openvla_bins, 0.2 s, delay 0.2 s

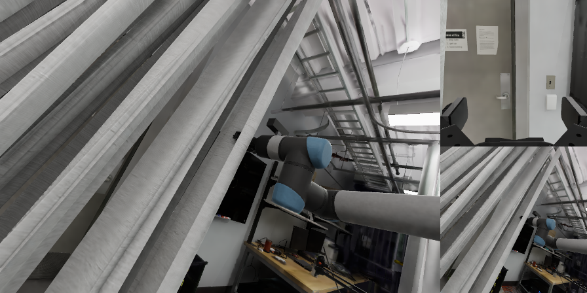R 75 -12 643, -60 -10 80, 69 44 57, 85. Camera 486, 41 -89 20

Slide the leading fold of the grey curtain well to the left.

122 124 122 129 126 129 255
